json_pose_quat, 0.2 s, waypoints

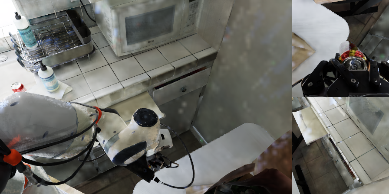R 298 -189 206, 2 2 -100, 13 99 2, 65. Camera -29 -345 1077, 57 27 -78, 43 -90 0
{"arm": {"position": [0.298, -0.189, 0.206], "rotation": [0.011, 0.066, 0.998, 0.010], "gripper": 0.065}}

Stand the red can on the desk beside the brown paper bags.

{"arm": {"position": [0.289, -0.255, 0.160], "rotation": [0.001, 0.052, 0.999, -0.002]}}
